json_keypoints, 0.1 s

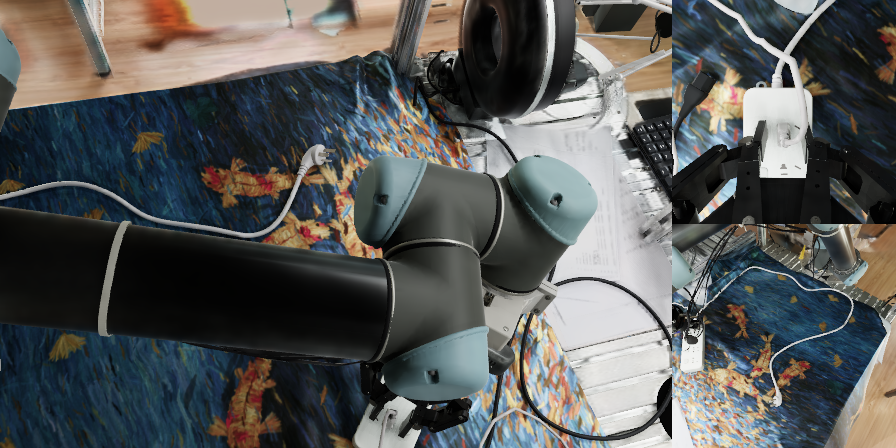R 639 -188 47, -29 -27 -92, -75 66 4, 36. Camera 484 -273 809, 18 42 -89, 97 -24 8
{"arm": {"points": [673.0, -155.6, 156.9, 659.8, -206.7, 45.5, 617.5, -169.7, 47.7]}}

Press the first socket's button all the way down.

{"arm": {"points": [671.4, -151.0, 166.4, 656.7, -201.0, 56.1, 623.6, -172.0, 56.2]}}
